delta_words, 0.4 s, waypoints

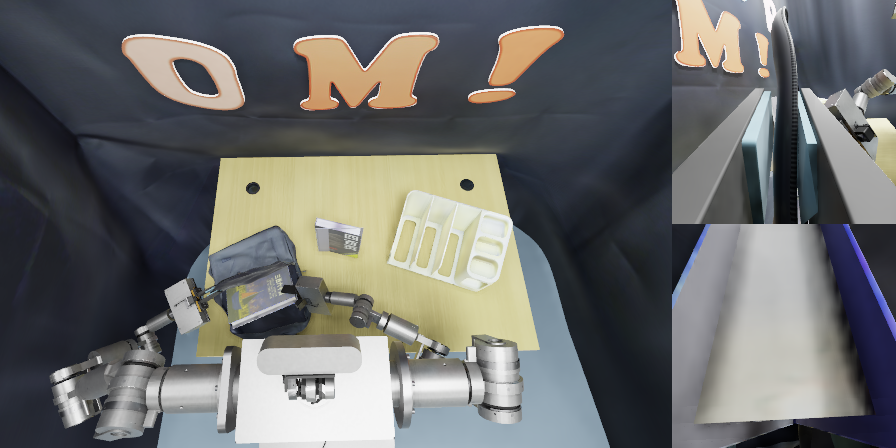R -166 1227 266, -92 35 18, -26 -88 40, 29. L -378 1114 249, 87 -30 40, 45 14 -88, 10. Camera 1334, 0 92 39, 100 0 0

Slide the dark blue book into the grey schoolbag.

R left 11 down 8 away 23 tipaway 1 tipleft 1 close 7 L right 0 close 6
